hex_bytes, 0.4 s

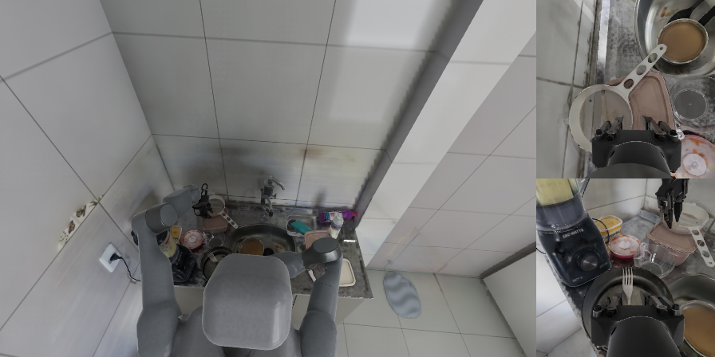R -229 1168 519, -53 69 49, 68 0 74, 35. L -312 1149 792, 20 95 26, 1 26 -97, 38. Camera 1400, 2 72 69, 100 -3 0

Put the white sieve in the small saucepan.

85484C7148087F680A7D07F580283E7F97FC7F9FFF
